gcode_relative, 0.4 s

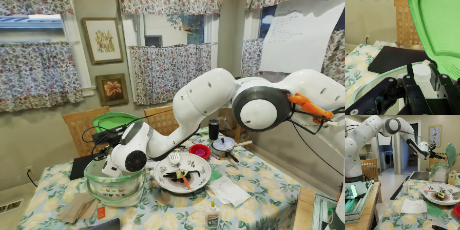R 870 250 294, 94 -18 -30, -19 -98 1, 27. Camera 161 560 711, 63 -69 -36, -76 -65 -6

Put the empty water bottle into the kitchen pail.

G91 G1 X7.3 Y-2.9 Z-40.9 A0.0 B0.0 C0.0 S0.0
